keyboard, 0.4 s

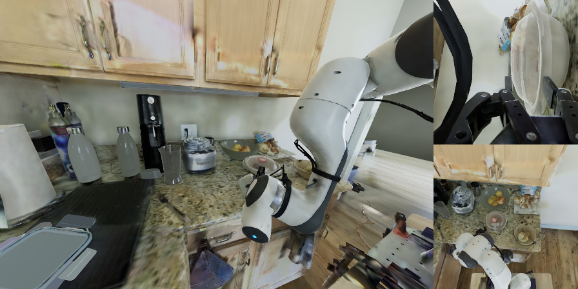R 239 313 550, 37 -4 93, 2 100 4, 41. Camera 392, 1 31 95, 100 -4 0

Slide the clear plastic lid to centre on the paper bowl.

> d4 f1 w10
